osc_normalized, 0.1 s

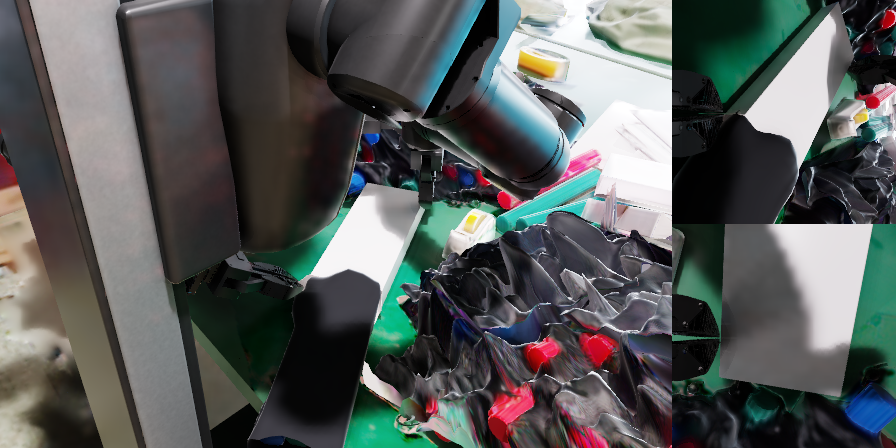R 456 69 43, 19 9 -98, 81 55 21, 0. L 127 77 22, 79 -27 -55, -32 -95 1, 1. Camera -402 -561 716, 57 59 -57, 72 -70 0

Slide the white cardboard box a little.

[-0.003, 0.000, 0.001, 0.000, 0.000, 0.000, 1.00, 0.000, 0.000, 0.000, 0.000, 0.000, 0.000, 1.00]
